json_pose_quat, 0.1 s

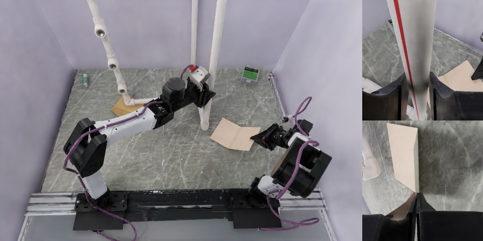R 253 -344 74, 64 41 -65, -38 -57 -73, 1. L 347 -126 289, 56 -82 -9, -82 -57 8, 25. Camera -183 12 944, 52 -3 -85, -2 -100 2
{"right": {"position": [0.253, -0.344, 0.074], "rotation": [0.335, -0.849, 0.324, -0.251], "gripper": 0.001}, "left": {"position": [0.347, -0.126, 0.289], "rotation": [0.339, 0.667, -0.317, 0.583], "gripper": 0.025}}

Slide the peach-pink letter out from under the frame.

{"right": {"position": [0.247, -0.338, 0.073], "rotation": [0.346, -0.847, 0.321, -0.245], "gripper": 0.000}, "left": {"position": [0.348, -0.126, 0.293], "rotation": [0.339, 0.660, -0.316, 0.591], "gripper": 0.000}}
